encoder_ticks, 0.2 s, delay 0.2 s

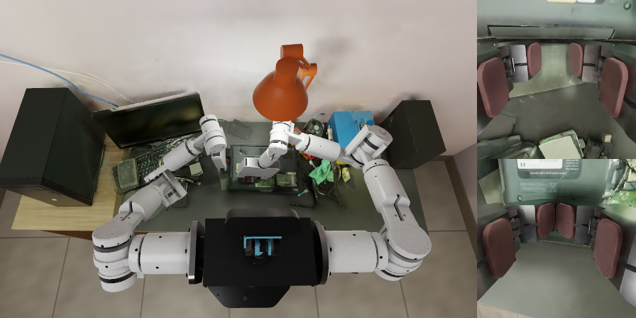R joints -22 89 19 -87 66 92 79, 365 21 41, 4 24 -97, -5 -97 -24, 15. L joints -129 -97 146 -98 -36 117 19, 453 115 27, -1 -10 -99, -100 4 0, 42. Camera -47 45 1338, 38 1 -93, -1 -100 -1
1792,3056,2269,1058,2799,3090,2949,15,580,943,3704,935,1633,3381,2261,42

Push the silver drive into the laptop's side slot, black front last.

1795,3056,2271,1053,2799,3093,2954,15,552,947,3684,915,1610,3412,2261,42
